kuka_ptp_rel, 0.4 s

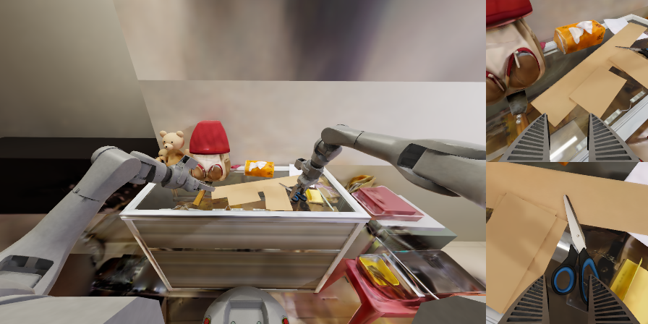R joints 6 -47 -80 -71 79 -73 2, 495 -285 39, 23 10 -97, 40 -92 0, 62. L joints 59 46 -1 -126 -40 79 -22, 441 199 137, 58 -41 -71, -57 -82 0, 60. Base. Camera -106 27 596, 87 0 -50, 0 -100 1

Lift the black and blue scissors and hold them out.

R: PTP_REL {A1 0.00, A2 0.09, A3 -1.06, A4 0.25, A5 -1.17, A6 1.23, A7 2.08}
R: GRIP(63.1)
L: GRIP(59.6)
